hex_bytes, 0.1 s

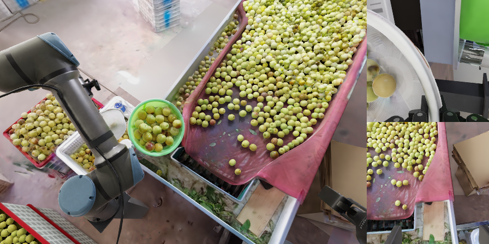R 341 471 24, 27 88 38, 80 1 -60, 88. L -432 978 481, 56 37 -74, 23 -93 -29, 13. Camera 1049, 0 91 42, 100 0 0

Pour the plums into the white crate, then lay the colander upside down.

80080080080080080000080A7E47B57708037F8FFE
